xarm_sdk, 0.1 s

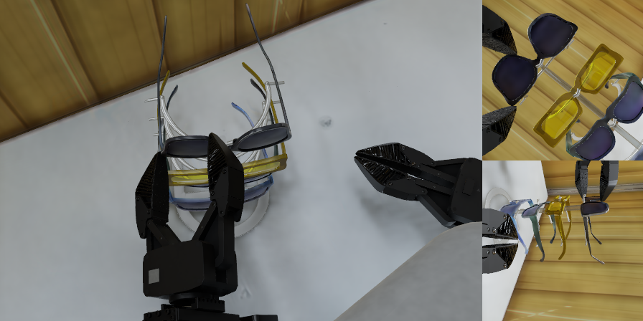R 361 -213 126, 72 69 -5, 69 -72 1, 4. L 415 1 251, 94 -34 -1, 27 76 -59, 70. Camera 150 49 891, 33 -14 -93, -39 -92 0
right.set_servo_cartesian([360.9, -213.1, 126.3, 173.0, -87.2, 51.0])
right.set_gripper_position(35)
left.set_servo_cartesian([415.3, 0.5, 251.4, -91.2, 53.7, -110.9])
left.set_gripper_position(646)

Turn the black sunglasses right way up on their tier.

right.set_servo_cartesian([360.8, -213.0, 126.2, 171.6, -87.2, 52.4])
right.set_gripper_position(34)
left.set_servo_cartesian([413.7, 1.1, 263.4, -85.9, 53.7, -106.6])
left.set_gripper_position(541)
